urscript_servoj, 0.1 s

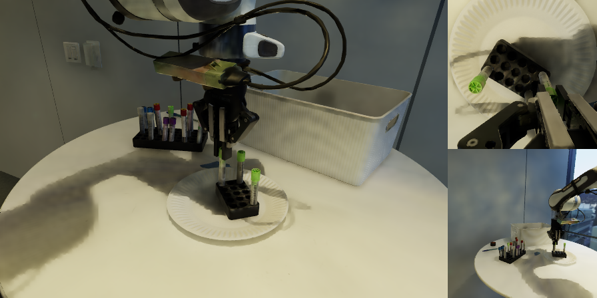R joints -4 -20 -17 -138 -7 120 1, 407 -165 99, -1 0 -100, 30 95 0, 15. Camera -57 -355 346, 83 34 -44, 39 -92 3
servoj([-0.0654, -0.3463, -0.2965, -2.4150, -0.1254, 2.0938, 0.0181])
rq_move(211)

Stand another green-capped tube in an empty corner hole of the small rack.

servoj([-0.0659, -0.3399, -0.2995, -2.4298, -0.1271, 2.1145, 0.0164])
rq_move(255)
